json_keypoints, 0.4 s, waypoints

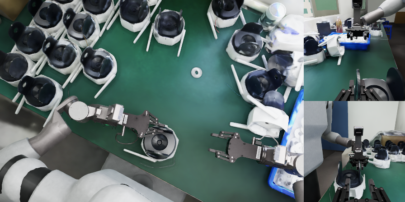R 283 -125 182, -24 97 1, 97 24 0, 38. L 255 37 132, 24 -97 -9, -97 -25 0, 12. Camera 163 23 965, 19 10 -98, 46 -89 0
{"right": {"points": [311.6, -241.5, 181.4, 254.7, -131.9, 182.3, 310.9, -118.0, 182.1]}, "left": {"points": [225.5, 152.8, 142.7, 239.4, 33.1, 132.3, 270.1, 40.8, 132.3]}}

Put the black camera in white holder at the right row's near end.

{"right": {"points": [311.6, -241.4, 181.3, 254.4, -131.9, 182.3, 311.2, -117.9, 182.1]}, "left": {"points": [225.1, 153.8, 156.2, 244.6, 35.5, 145.7, 264.0, 40.4, 145.7]}}
